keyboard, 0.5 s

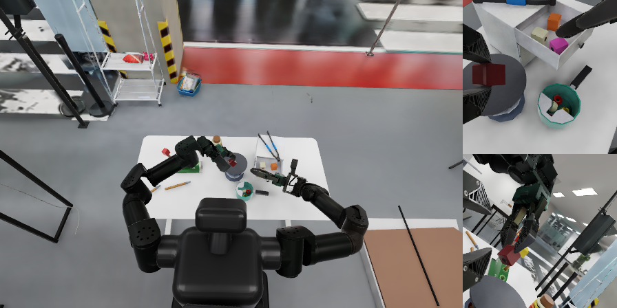R 132 1089 625, -93 -2 37, 22 78 59, 47. L 24 1117 693, 48 85 21, -71 52 -47, 30. Camera 1339, 2 83 55, 100 -2 0

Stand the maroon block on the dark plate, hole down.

L> a3 f14 w16 i8 e3 j18 x30
